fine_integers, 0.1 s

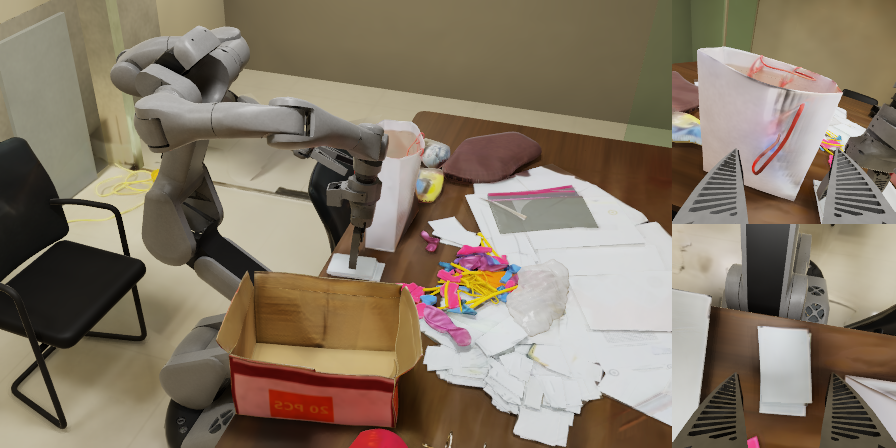R 389 85 62, -8 -1 -100, -18 98 0, 114. L 298 266 215, 93 2 -36, 14 -94 30, 119. Camera 902 -1456 1265, -29 77 -56, 94 35 0
38889,8494,6199,2697,-30473,85,11400,29844,26631,21539,24212,4300,16574,11903

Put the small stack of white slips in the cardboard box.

39000,8505,4720,2701,-30450,101,11449,29845,26631,21539,24212,4300,16575,11884
